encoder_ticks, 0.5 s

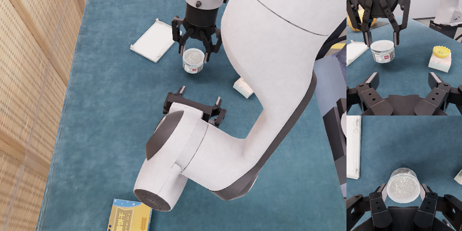R joints 14 22 20 -131 1 161 93, 461 85 75, 6 19 -98, -96 29 0, 57. L joints 2 40 17 -116 -57 89 119, 439 204 56, -26 -89 -38, -96 28 0, 85. Camera 484 579 665, 3 -46 -89, -100 -7 0
2209,2299,2272,557,2057,3881,3105,57,2071,2506,2246,727,1395,3066,3406,85

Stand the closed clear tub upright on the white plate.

2131,2328,2273,612,2074,3839,3009,17,2081,2486,2251,730,1411,3044,3393,85
